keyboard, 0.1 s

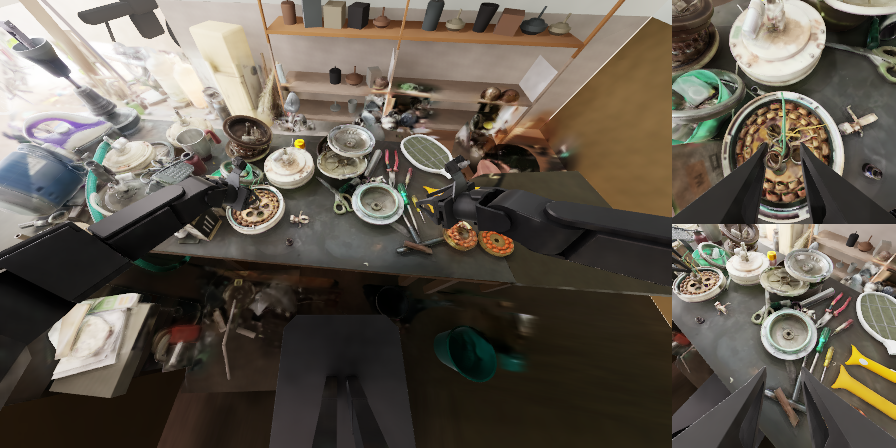R 227 385 291, -44 65 62, 81 0 58, 40. L -281 488 390, 24 79 56, 88 6 -47, 37. Base. Camera 600, 0 86 50, 100 0 0

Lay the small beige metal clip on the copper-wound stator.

L> a6 r12 s6
